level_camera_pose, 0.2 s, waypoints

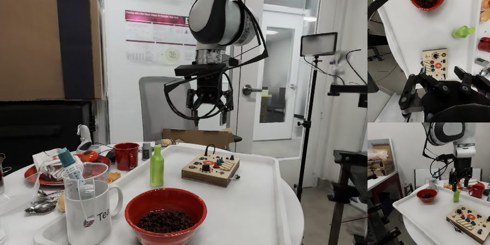R 77 124 655, 0 100 0, -85 0 53, 84. Camera 310, 0 18 98, 100 -2 0
R519531414500600500415500553084

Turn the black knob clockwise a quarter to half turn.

done
